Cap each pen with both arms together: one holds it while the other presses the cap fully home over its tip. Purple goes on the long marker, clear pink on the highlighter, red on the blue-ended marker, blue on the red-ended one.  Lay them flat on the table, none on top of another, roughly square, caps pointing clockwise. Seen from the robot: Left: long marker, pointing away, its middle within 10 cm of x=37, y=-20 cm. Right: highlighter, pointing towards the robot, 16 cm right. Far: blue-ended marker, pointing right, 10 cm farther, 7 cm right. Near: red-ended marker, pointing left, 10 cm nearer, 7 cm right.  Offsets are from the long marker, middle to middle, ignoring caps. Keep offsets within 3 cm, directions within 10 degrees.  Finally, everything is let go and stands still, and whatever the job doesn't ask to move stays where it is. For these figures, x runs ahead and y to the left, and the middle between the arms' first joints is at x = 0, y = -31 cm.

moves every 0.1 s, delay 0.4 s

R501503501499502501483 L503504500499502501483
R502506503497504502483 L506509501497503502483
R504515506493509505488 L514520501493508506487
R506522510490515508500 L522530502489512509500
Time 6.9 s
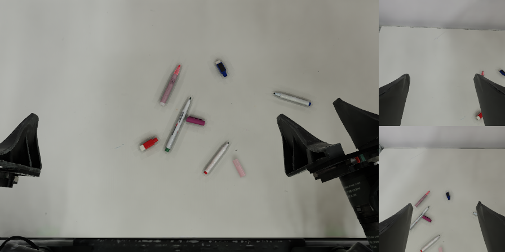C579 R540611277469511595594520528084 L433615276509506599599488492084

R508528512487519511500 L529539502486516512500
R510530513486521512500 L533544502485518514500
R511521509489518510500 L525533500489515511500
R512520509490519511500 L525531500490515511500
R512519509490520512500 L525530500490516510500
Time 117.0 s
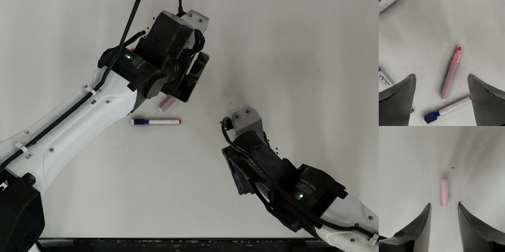C579 R526680262476589540590505543033 L492677310527587541585499448067

R501513497497500496500 L502493494503509499500
R502512497497500496500 L502493494503508499500
R501512497497500496500 L501493495503507499500
R501512497497499496500 L501493495503505499500
R501510498498499497500 L500493495503504499500
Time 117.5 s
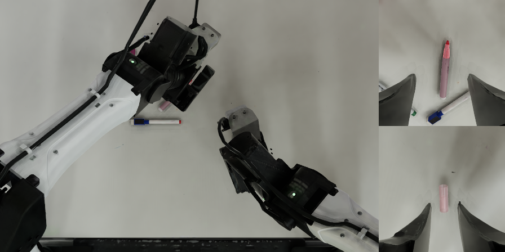C579 R526683263478589540591503542033 L493679307531588536575500434067

R500506498 L500493495503504499500
R499504499 L501493496503503499500
R499503499 L501493499503502498500
R500503499 L502495502
R500503498
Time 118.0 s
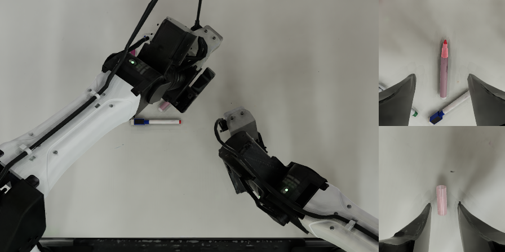C579 R526686262481591538591501542033 L493679306532588535573501431067

R500503499 L500502501
R500503499 L499503500
L499503500
L498503499
L498503500
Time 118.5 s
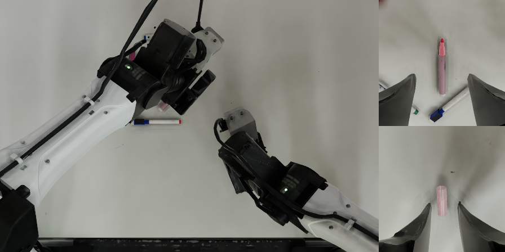C579 R526686262481591538591501542033 L494676305535586537571501429067

L499503499
L499502500
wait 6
R500499500500500500468 L499504500499500501462
R500499500500500500468 L497508500498500502462
R500499500500500500479 L497515498497500503472
R500499500500500500489 L496523497495500504500
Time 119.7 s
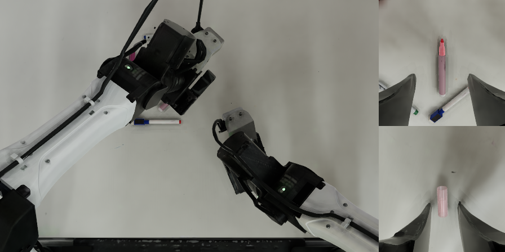C579 R526687262482591537591501543033 L494676305535586537571502429067

R498494501502500502489 L496530495493500505500
R497488502503500503489 L495535495492500506500
R495476505507500507490 L496530495493500505500
R492465507510500511490 L497522496495500504500
R492463508510500511490 L498513498497500503500
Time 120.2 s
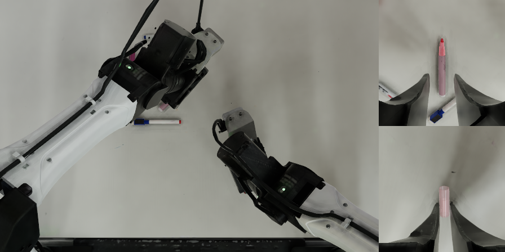C579 R526687262482591537591501543012 L494678305534587536571501429029

R494468507509500509490 L498509498
R498482509508496503490 L498508499
R500490512509492499490 L498508499
R502493519513486496490 L498508499
R502493525516483495490 L498508499
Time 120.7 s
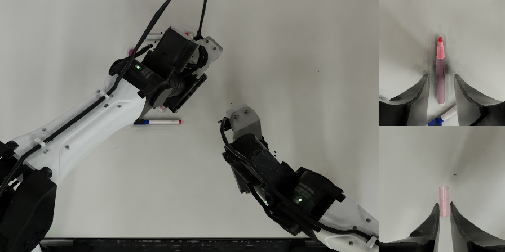C579 R524678264474585545590505543012 L493685304531590531571500429029

R503492529518480494490 L498507499
R503490532520479494490 L499503500
R502490533521478494490
R501490532521477494490
R499489532521476494490
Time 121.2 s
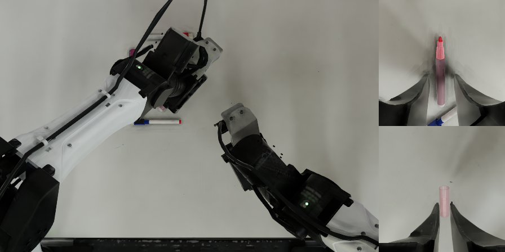C579 R524676267470581550584497555012 L493687303530591530571500429029

R498488533521475494490
R497488533521475494490
R496490532520475494490
R496491531520474493490
R496492530520474493490
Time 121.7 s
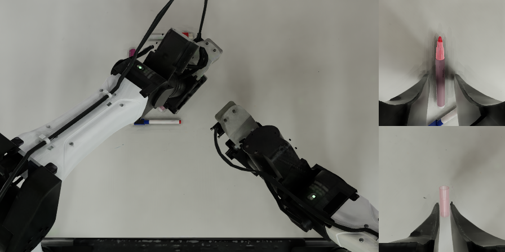C579 R528676277466573559567475570012 L492687303529591530571500429029

R495491530520474494490
R495490530521473494490
R494489530521473495490
R494488529521473495490
R493487528521472495490
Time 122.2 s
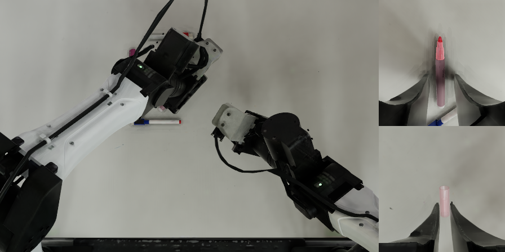C579 R530675287458565563543454577012 L492687303529591529571500429029

R493487528521472494490
R493487528522472494490
R492485528522472494490
R491481530523472495490
R490477531523473496490
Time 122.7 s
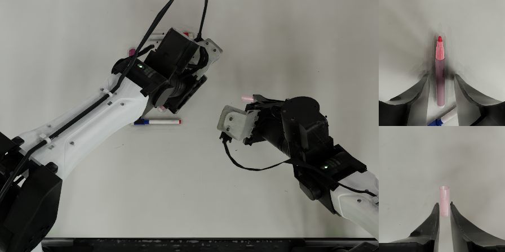C579 R532675297447558562517436575012 L492687303529591529571500429029

R489474528520477499490
R489474525519480500490
R489477520516482500490
R490479518514484501490
R489481514511487502490
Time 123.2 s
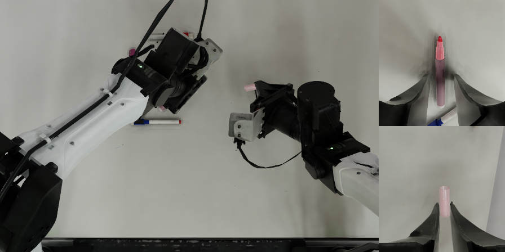C579 R533677305438555556490423564012 L492687303529591529571500429029

R486481510509490503490
R486482507507492503490
R485483506506494504490
R485484505505495504490
R486484506504495504490
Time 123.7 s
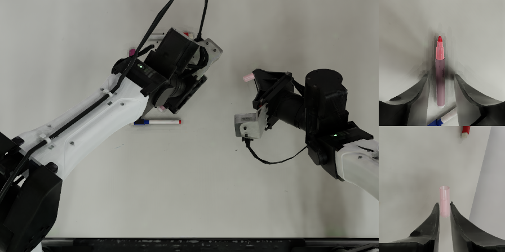C579 R532675309432551552477417551012 L492687303529591529571500429029

R488486505504496504490
R491486506503497504490
R492486507503497504490
R492487506503497504490
R492487507503497504490
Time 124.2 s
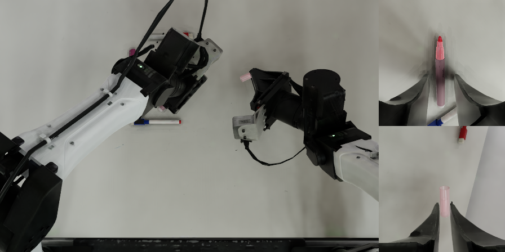C579 R531674309431550552476416548012 L492687303529591529571500429029

R492488506503497504490
R493490504502497503490
R496495501
R498499499
hold
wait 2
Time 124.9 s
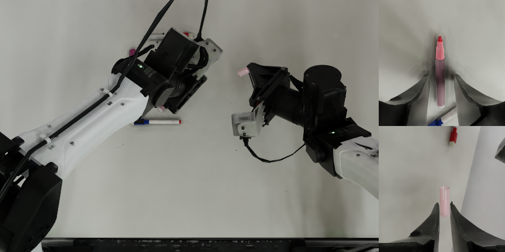C579 R529671311428546552477414544012 L492687303529591529571500429029

hold
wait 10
L500500500500500499471
L500500500500500499471
L500500500500500499481
L500500499500500499490
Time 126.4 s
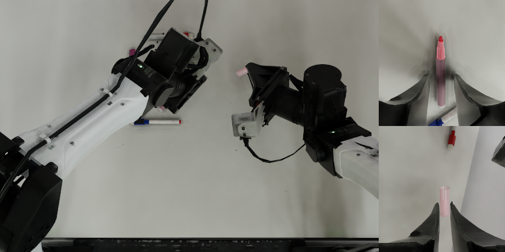C579 R528670311427545551477413544012 L492687303529591529571500429029

L500500499500500500490
L500500499500500500490
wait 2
L501495500501500499490
L501489501502500498490
L502478503505500496490
L504467504507500495490
L505461505508500494490
L505460505508501493490
L506469502502502493490
L509479498497504493490
